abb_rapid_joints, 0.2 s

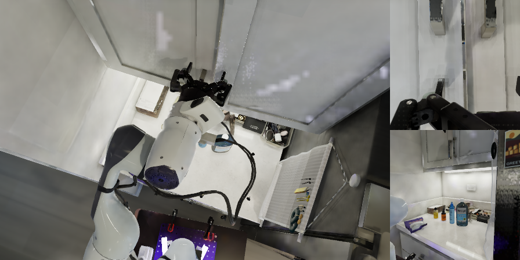R joints -82 -43 46 -87 56 126 -22, 595 27 787, 93 -11 -35, 12 99 -1, 87. Camera 224 -11 1433, 29 6 -95, 19 -98 0
MoveAbsJ [-81.6,-42.5,45.9,-86.7,55.5,125.9,-21.6], vmax, fine, tool0;
g_MoveTo 87.1;

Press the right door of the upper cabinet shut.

MoveAbsJ [-84.1,-39.9,48.9,-83.1,55.7,127.5,-21.4], vmax, fine, tool0;
